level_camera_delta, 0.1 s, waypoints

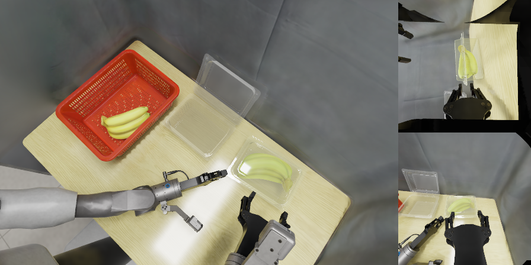R 157 521 -3, 53 46 71, 82 -8 -56, 72. L 76 680 92, 95 5 30, -3 100 -4, 25. Camera 747, 0 95 32, 100 0 0

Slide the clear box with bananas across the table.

R499517481502499492491 L510501504499499499497
